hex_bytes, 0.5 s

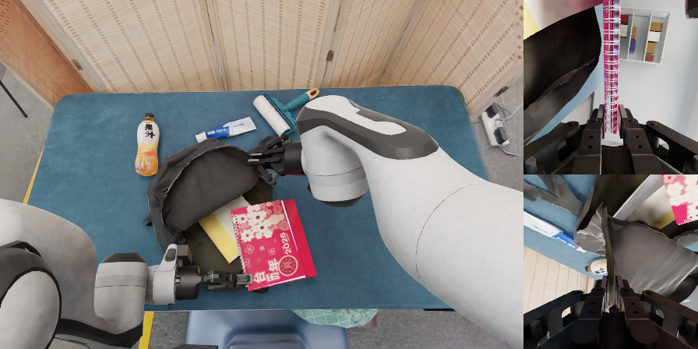R -27 661 325, -77 58 27, -35 -3 -94, 9. L -61 762 53, 99 13 5, 12 -99 12, 14. Camera 863, -2 92 40, 100 2 0

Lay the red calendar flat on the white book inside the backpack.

800800800800800800FFF81E7F67947FB8257F3FFF
